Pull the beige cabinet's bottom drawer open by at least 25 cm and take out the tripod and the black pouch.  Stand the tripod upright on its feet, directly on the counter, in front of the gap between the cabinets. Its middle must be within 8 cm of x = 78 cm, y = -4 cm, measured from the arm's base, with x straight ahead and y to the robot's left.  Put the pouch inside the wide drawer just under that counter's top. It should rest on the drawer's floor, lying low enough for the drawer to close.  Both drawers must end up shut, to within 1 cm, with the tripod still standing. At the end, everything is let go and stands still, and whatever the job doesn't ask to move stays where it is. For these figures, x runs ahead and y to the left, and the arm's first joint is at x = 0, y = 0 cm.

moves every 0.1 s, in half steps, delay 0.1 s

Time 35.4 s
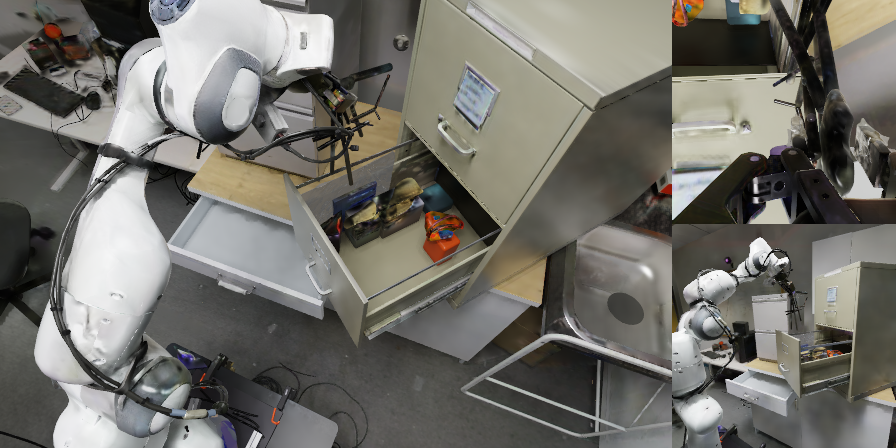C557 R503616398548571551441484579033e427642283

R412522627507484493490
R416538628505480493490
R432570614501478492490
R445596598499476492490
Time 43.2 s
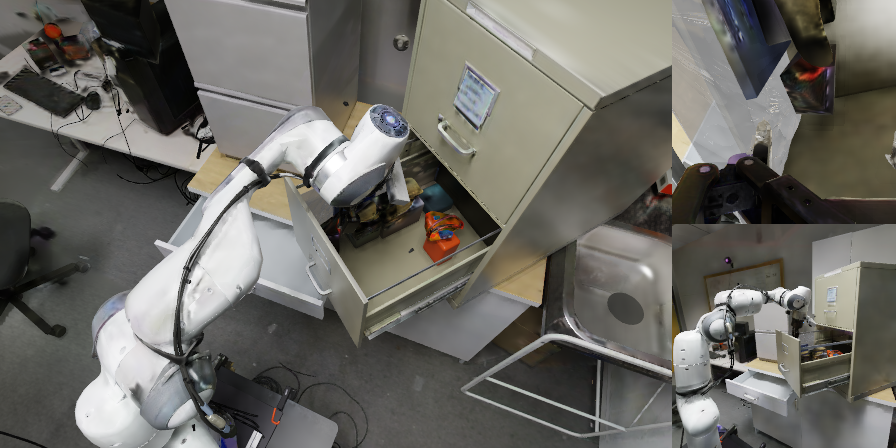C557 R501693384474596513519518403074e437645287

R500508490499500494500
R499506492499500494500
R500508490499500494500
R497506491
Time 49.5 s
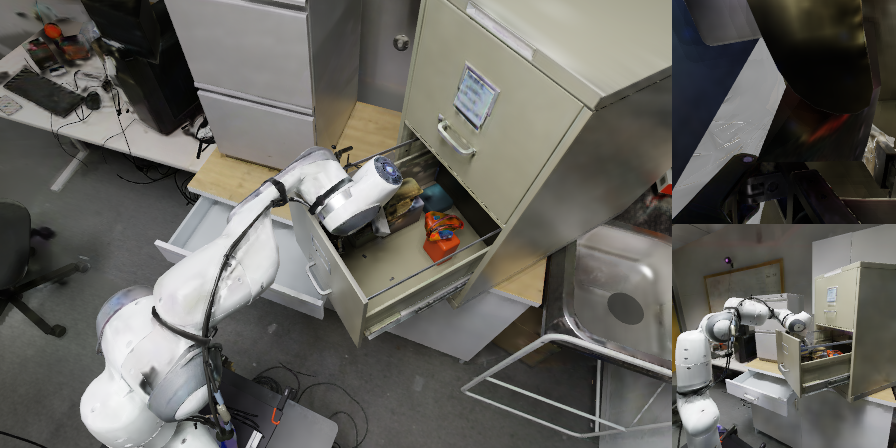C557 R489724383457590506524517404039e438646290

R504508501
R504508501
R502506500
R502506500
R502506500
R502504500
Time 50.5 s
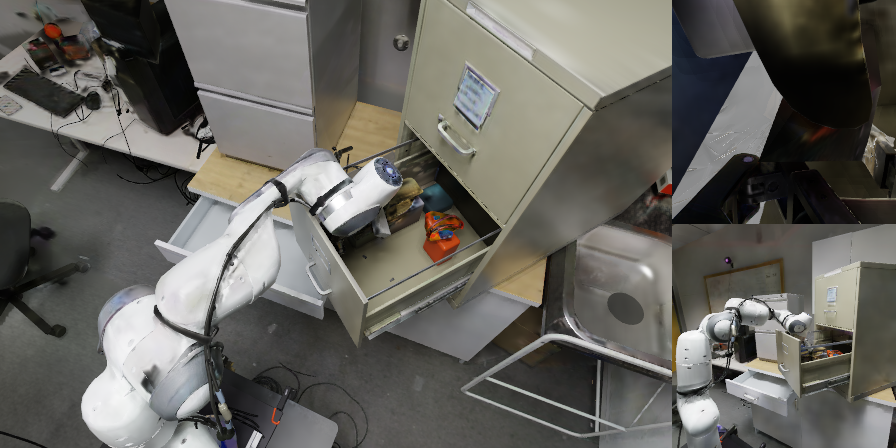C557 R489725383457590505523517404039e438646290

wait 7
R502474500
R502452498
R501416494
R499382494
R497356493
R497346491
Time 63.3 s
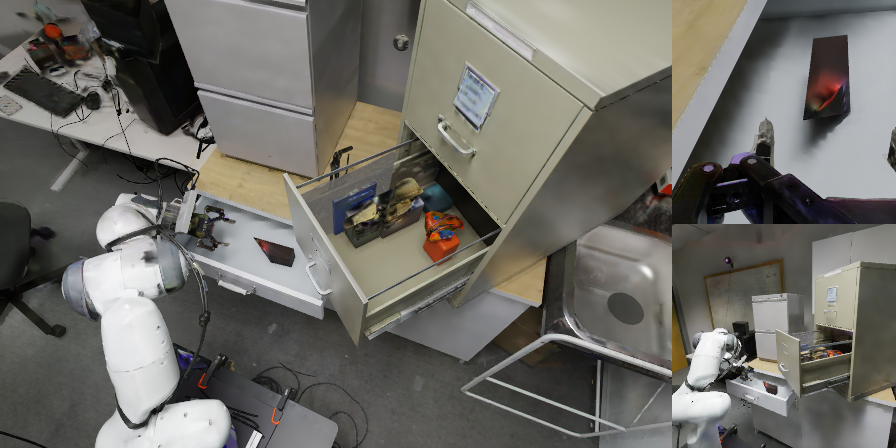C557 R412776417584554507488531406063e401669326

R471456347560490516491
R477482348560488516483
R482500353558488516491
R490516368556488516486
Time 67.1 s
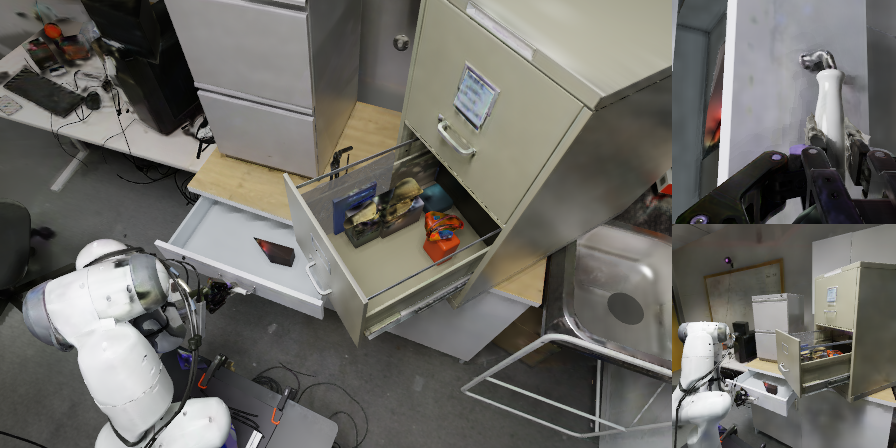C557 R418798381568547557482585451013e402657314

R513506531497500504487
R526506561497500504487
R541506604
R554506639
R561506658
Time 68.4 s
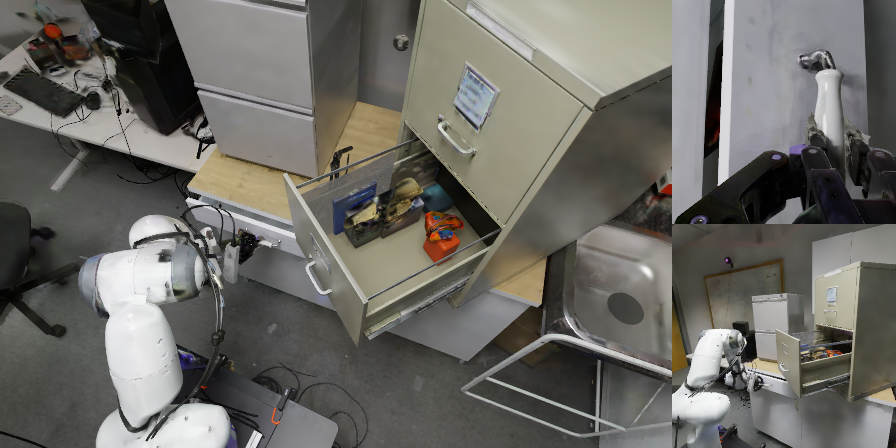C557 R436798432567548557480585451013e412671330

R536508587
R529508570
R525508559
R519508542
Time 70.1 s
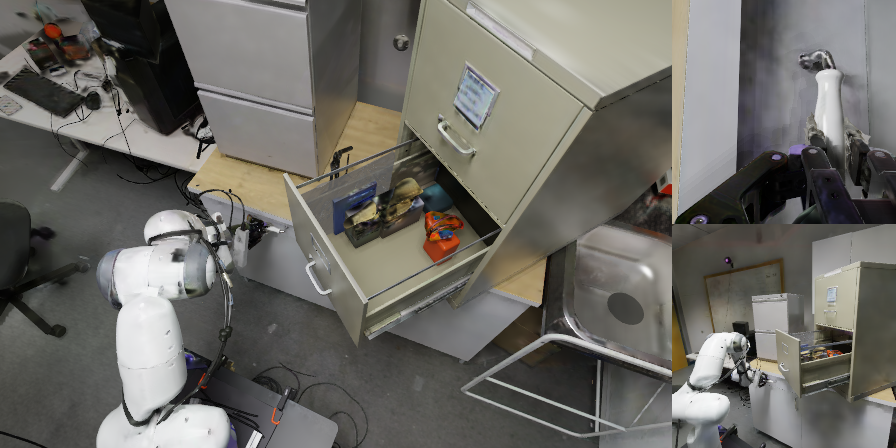C557 R440798441567547557481586452013e414675334

R496498497496500499523
R496498497496500499523
R494498497496500499516
R494498497496500499508
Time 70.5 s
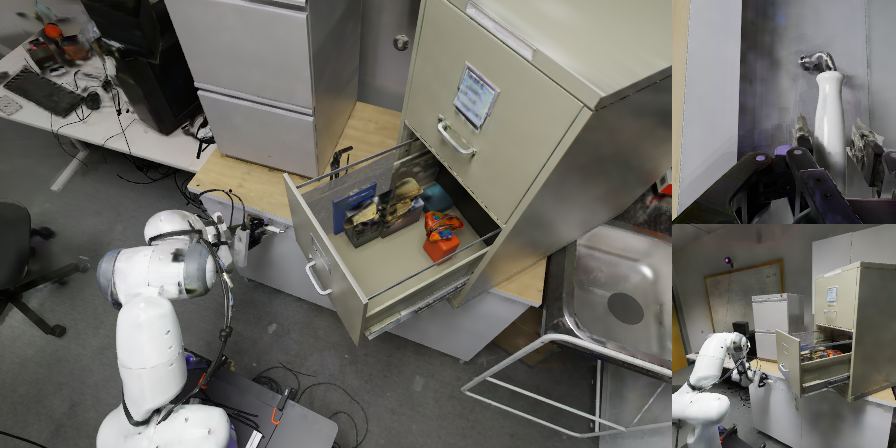C557 R440798441568547557481586452035e414675334

R494498497
R478480476
R459460453496502499500
R461424416496508501500
R469390383496514499500
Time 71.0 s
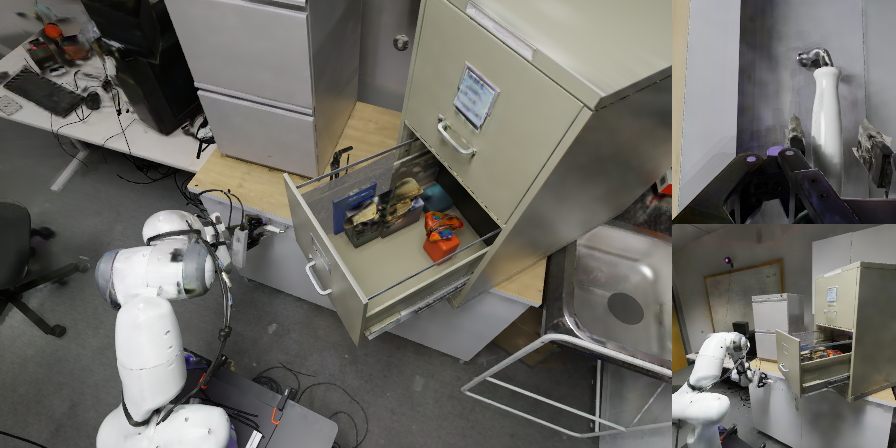C557 R437797438568548556480585452036e413672331

R505368363496520499500
R537358352494522499500
R562358350494524501500
R572362350494526501500
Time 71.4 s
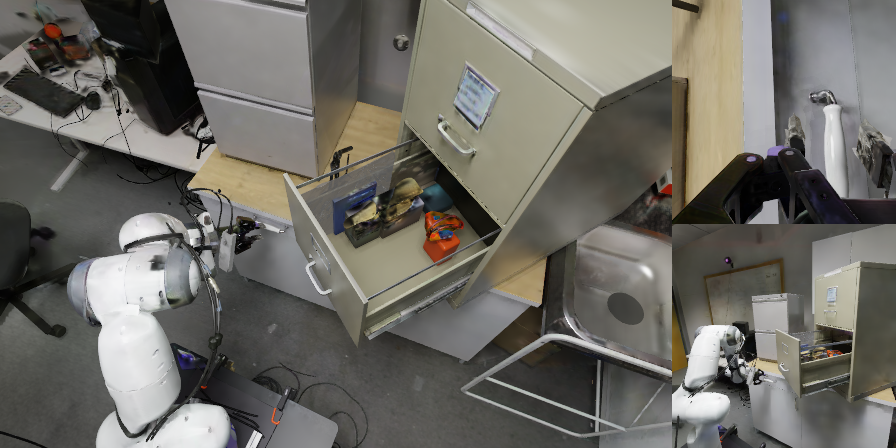C557 R439780424573548548475585453036e413659318

R576364351496526501500
R572366350496526501500
R568366351496526501500
R564366351498526502500
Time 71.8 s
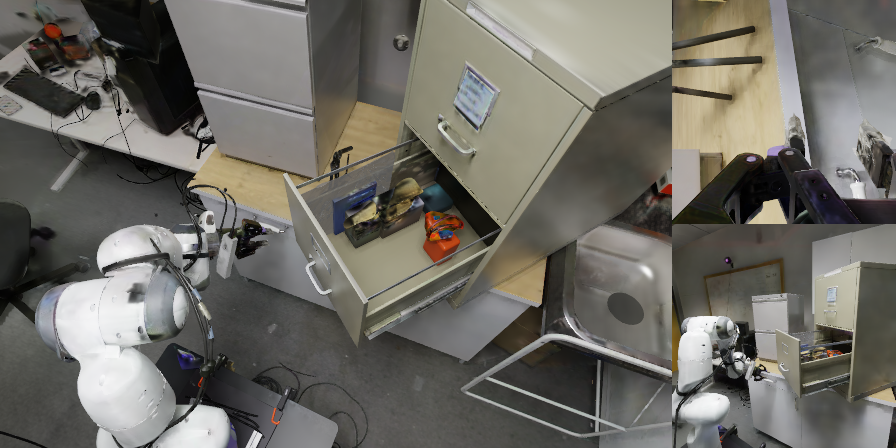C557 R452759404579549536467584457036e416647297

R559364352498526502500
R557366353498524502500
R557370353497524504500
R559374352497524504500
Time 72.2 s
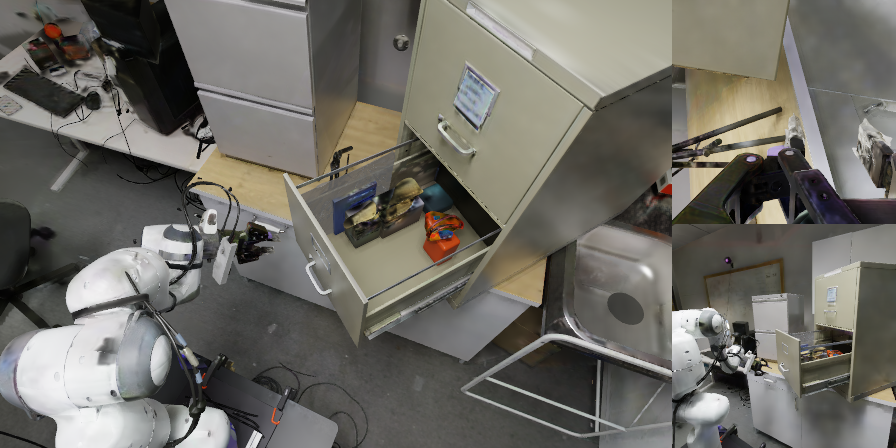C557 R460743389583549526462584462036e417642277

R564380351497526504500
R564386349497526504500
R566398351499526506500
R565408353499524506500
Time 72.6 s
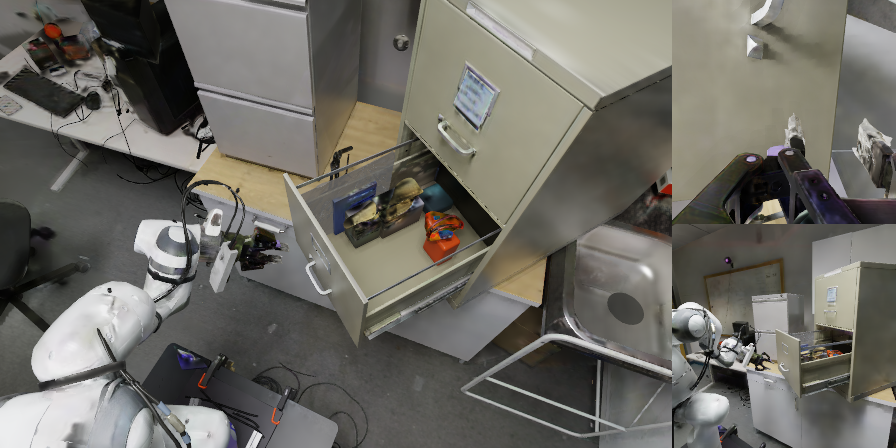C557 R470725371586550514456584468036e417642255

R558428372499520506500
R550446387499516506500
R527472421497510504500
R511490449497504504500
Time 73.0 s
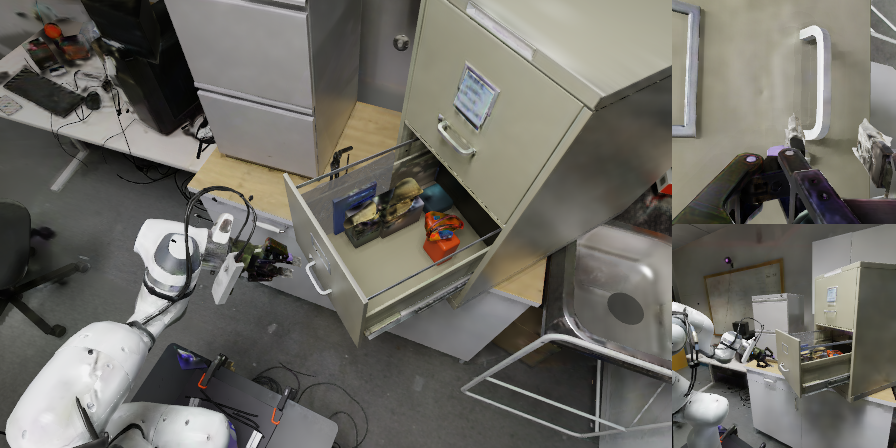C557 R480714356586551506452584473036e416645240

R499502469
R497506479
R497506481
R497504483
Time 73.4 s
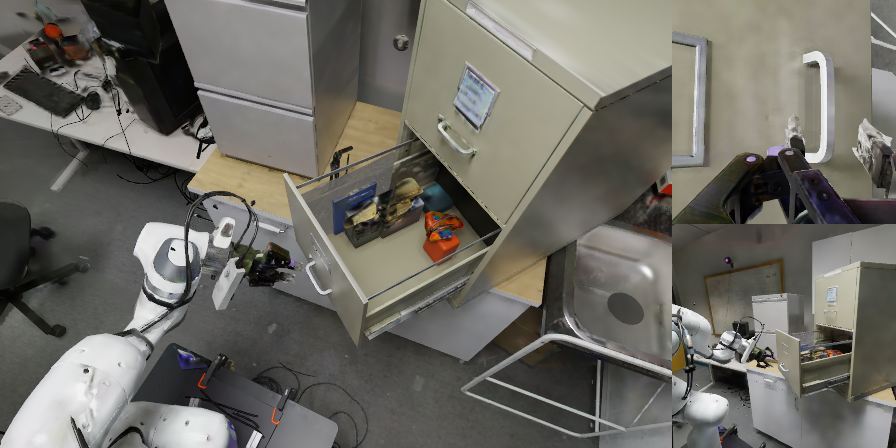C557 R480714354586551505452583473036e416646237

R498502486
R498500489
R499498494
hold
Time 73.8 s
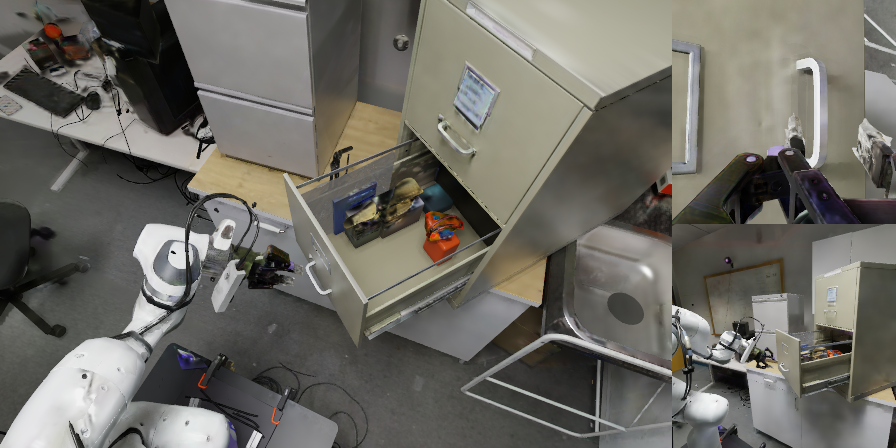C557 R480715352585552505451583472036e416647236

hold
hold
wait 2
R518512501
R536524502
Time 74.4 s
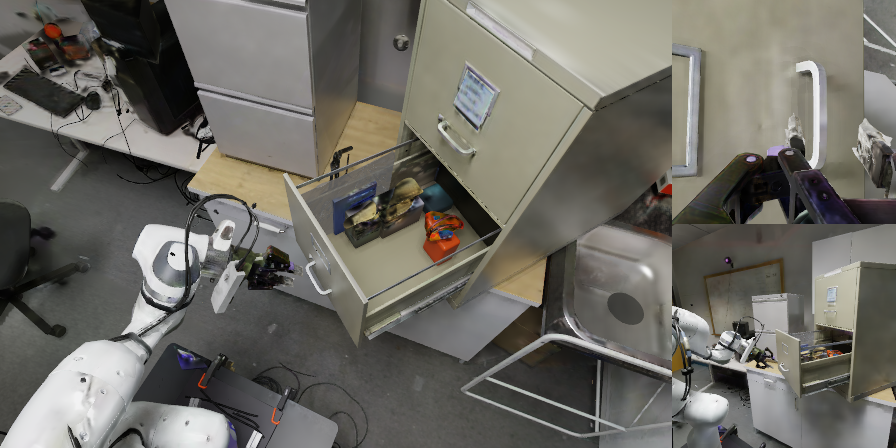C557 R480715352585552505451583472036e416647235

R552534505
R559538510
R554536515
R544532517
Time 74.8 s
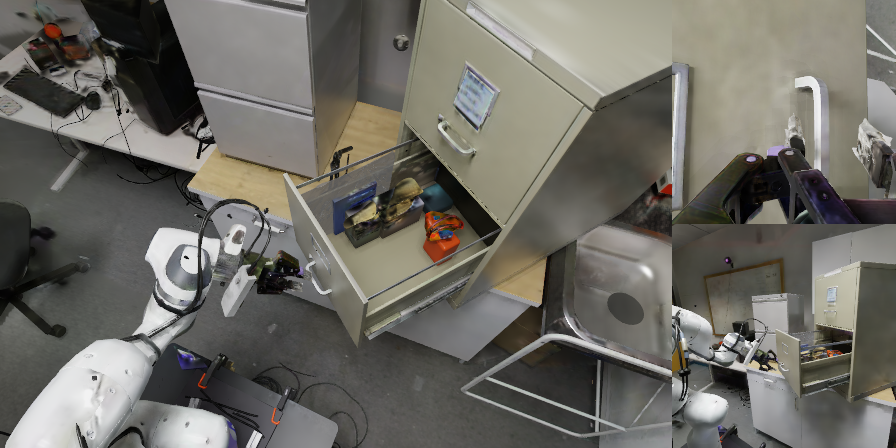C557 R487719350585553503450582471036e415646237

R529522519504498499463
R519516519506498499463
R511510518506498499465
R509508518506498499474
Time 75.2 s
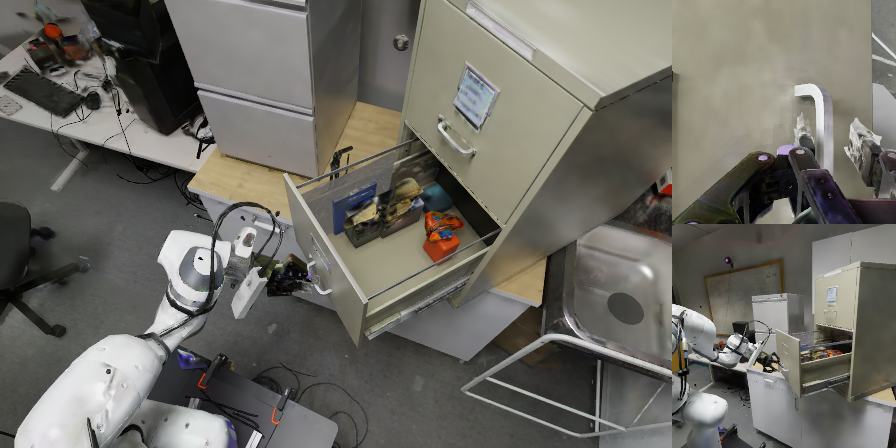C557 R490721350585553502450581471017e416646238

R507506517506498499482
R505510517506498501488
R531510532506498499488
R557510546506498499488
R583510563507498497490
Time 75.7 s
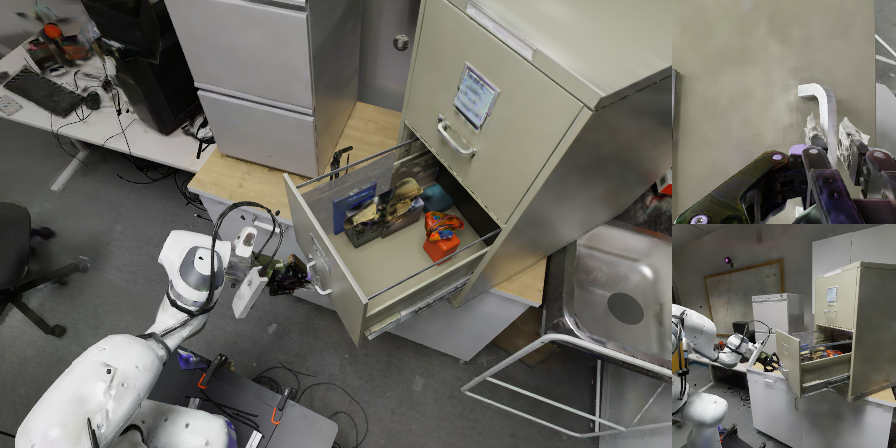C557 R491720351585552503451582471012e416645240

R605510574507498497490
R612510580507500497490
R618510583507500497490
R620510583507500495490
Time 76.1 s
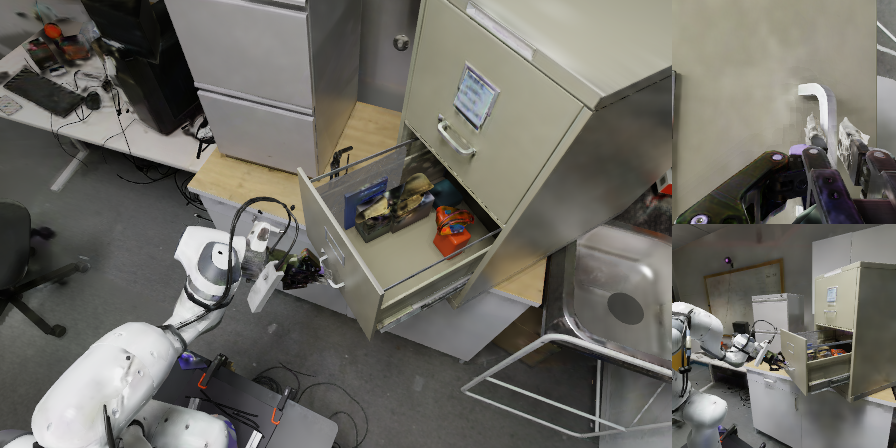C557 R501720357585552505451582471012e418643247

R614510580507500495490
R614510580507500495490
R616510582507500495490
R612510580507500495490
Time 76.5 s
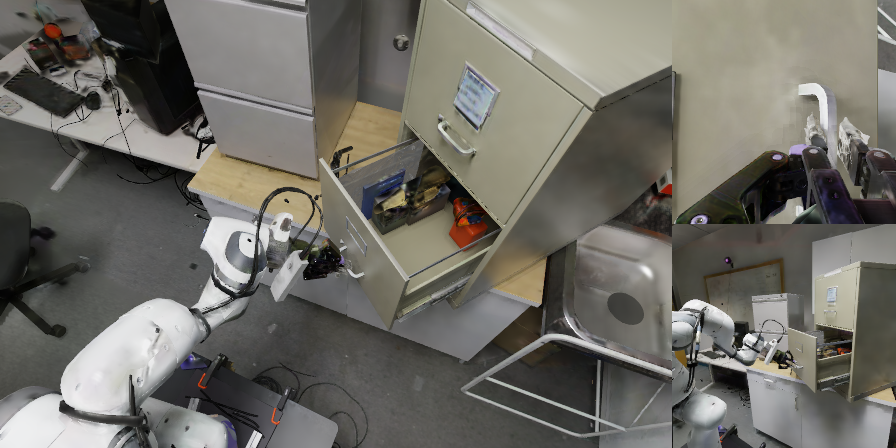C557 R513720364585552505452583471012e421641257

R616510582507500493490
R618510583507500493490
R616510580507500493490
R618510583507500493490
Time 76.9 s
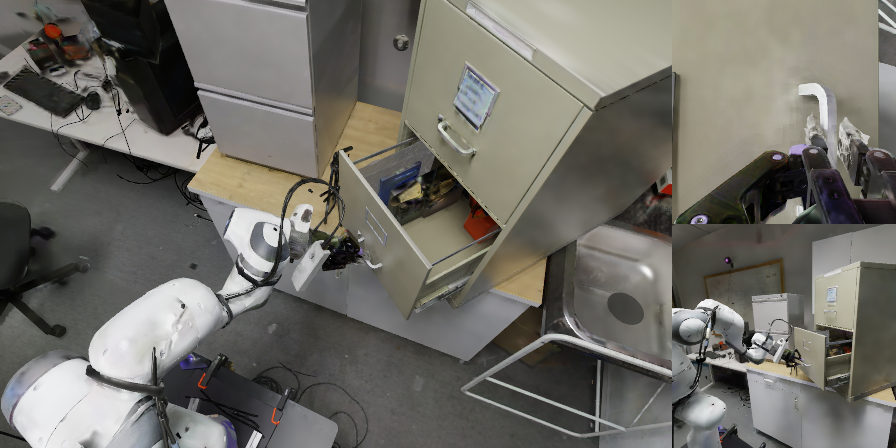C557 R524720370586551506452583472012e424641268

R620510585507500493490
R616510582507500493490
R620510583507500493490
R622510585507498493490
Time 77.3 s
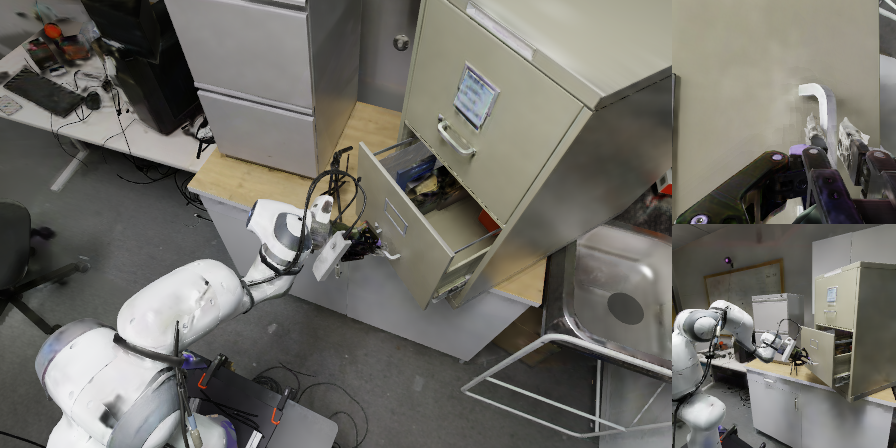C557 R536720377586550506453584473012e428642278

R618510583505498493490
R616510582505498493490
R610510579505498493490
R601510574505498495490
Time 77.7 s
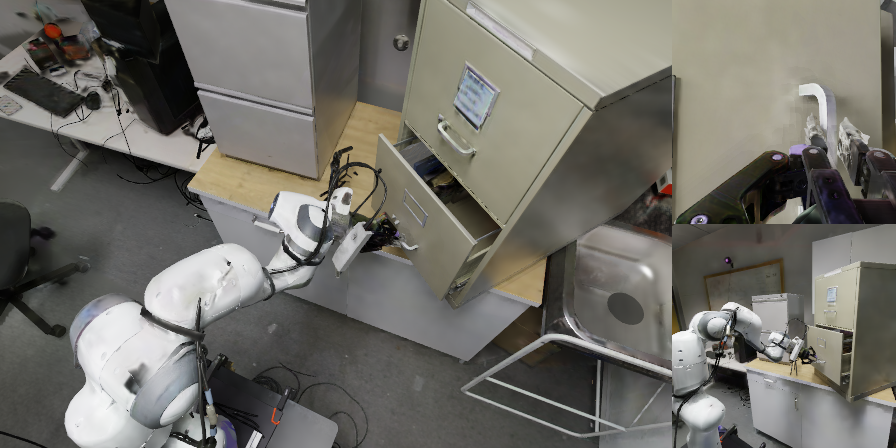C557 R548720384587548506455585475012e433645288

R584510565505498497490
R576510557
R564510553
R559512548
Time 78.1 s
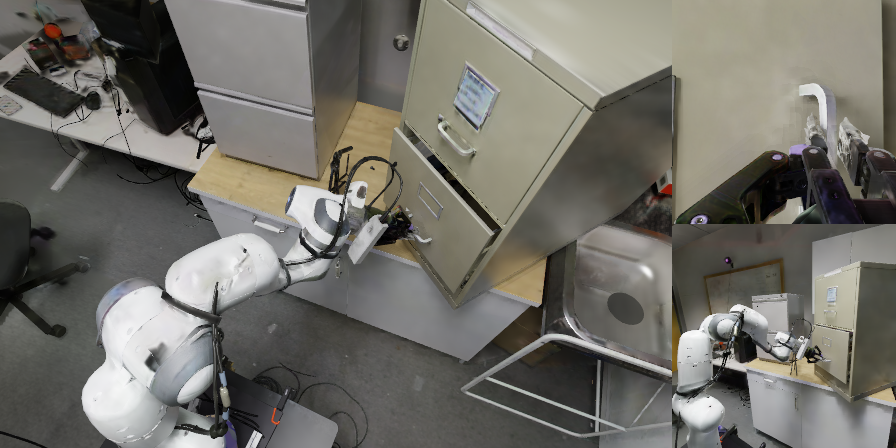C557 R556720389588548506455586475012e436648295

R553512545503496496490
R550512543505496497490
R548512542
R546512542
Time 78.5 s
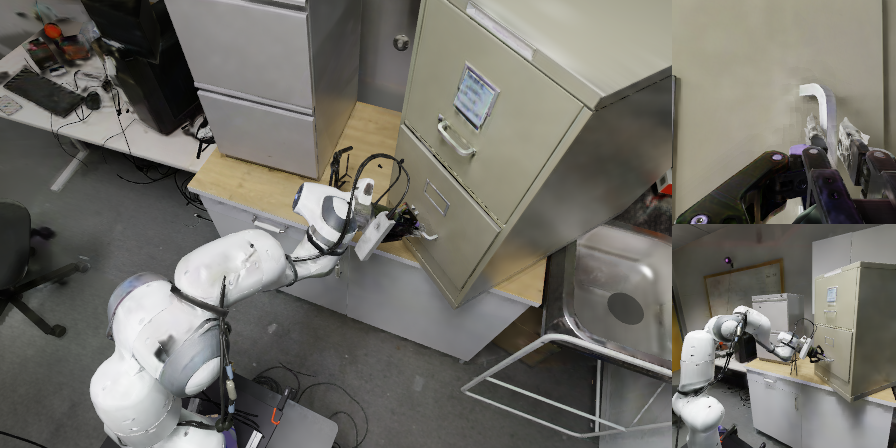C557 R559720391588547507456586475012e438649298

R546512542
R542512540
R536512537
R531512534
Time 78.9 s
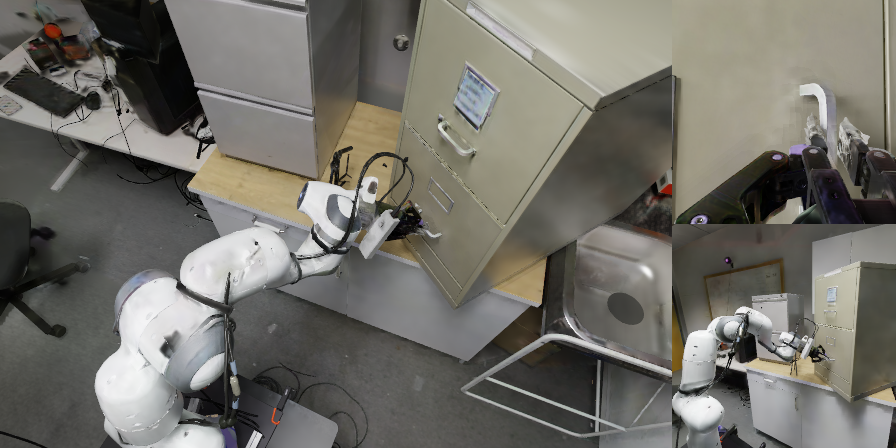C557 R561720392588547507456586475012e439650299

R531512534
R531512534
R531512534
R531512534
R531512534
R531512534
R531512534
R531512534
R531512534
R531512534
R531512534
R500500500500500500490
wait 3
R498500500500500500521
R496498499500500500521
R496498499500500500521
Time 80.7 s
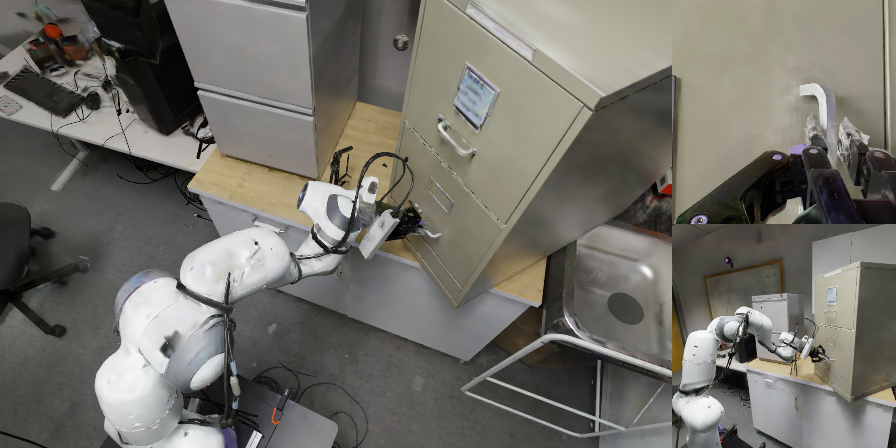C557 R561720391588547506456586475019e439650299

R493500503500500500514
R493502505500498500506
R491504505
R463488502
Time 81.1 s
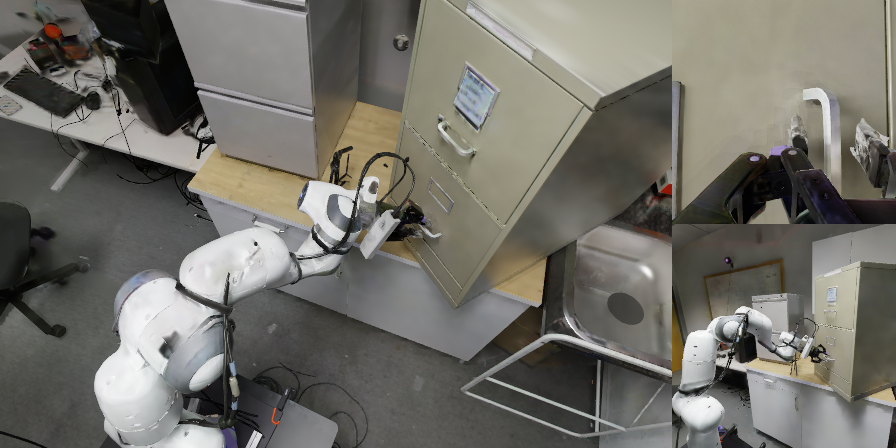C557 R561720392588547507456586476033e438650298

R436474497
R404454492500500500512
R381442484500502500512
R384444480498502502513
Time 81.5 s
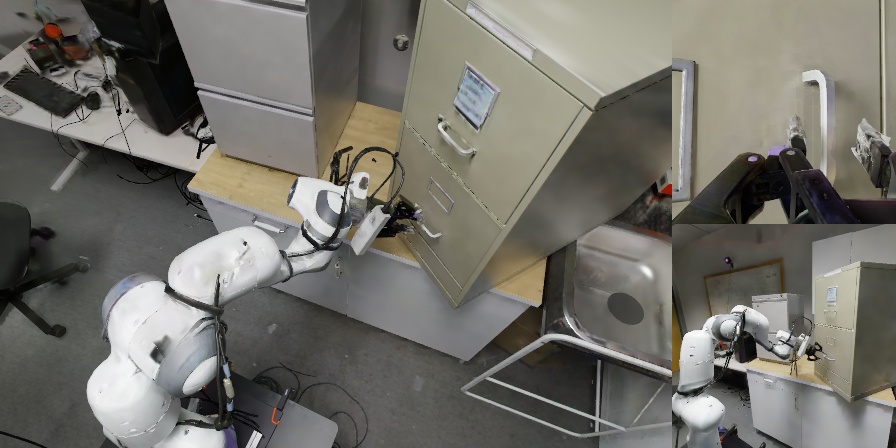C557 R552715393588546507456587476043e435647295

R394452478498500502505
R431472478
R463488480
R485498483
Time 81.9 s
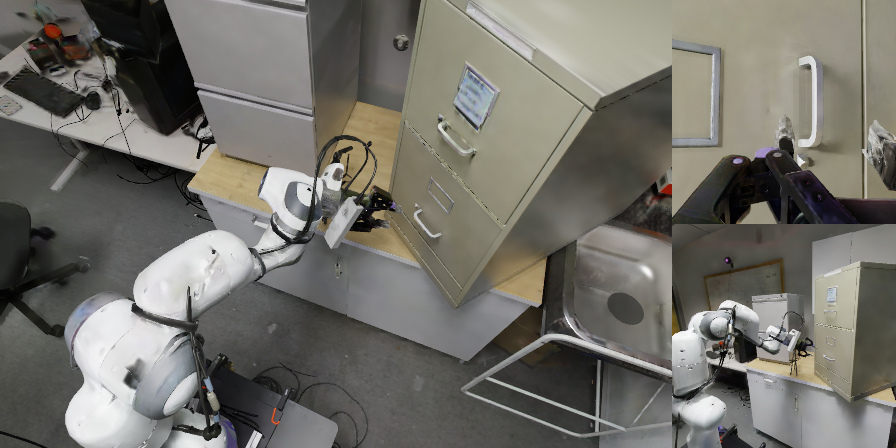C557 R539708391588547507456586475048e430644287

R496502489
R497502495
hold
hold
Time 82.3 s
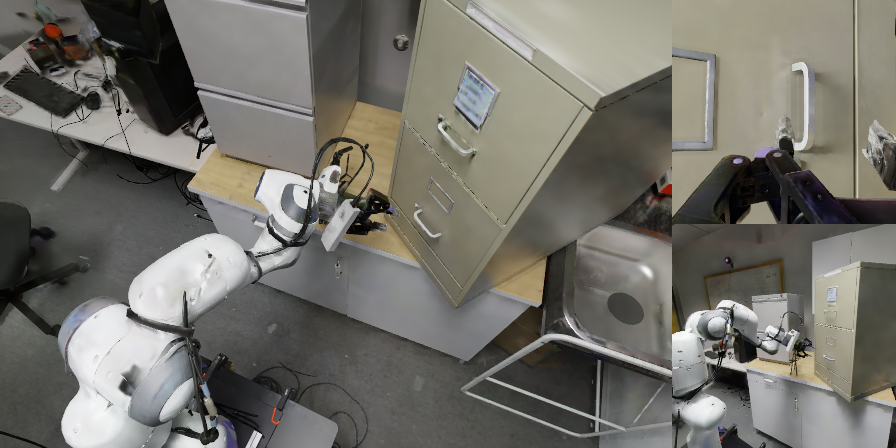C557 R538709390588547507456586475048e430643286

R502496500
R504496501
R502496500
hold
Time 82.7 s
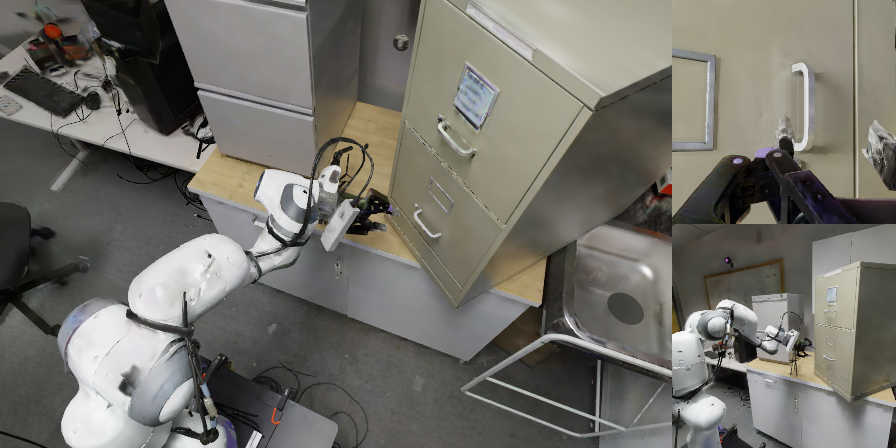C557 R538709390588547507456586475048e430643286

hold
hold
hold
hold
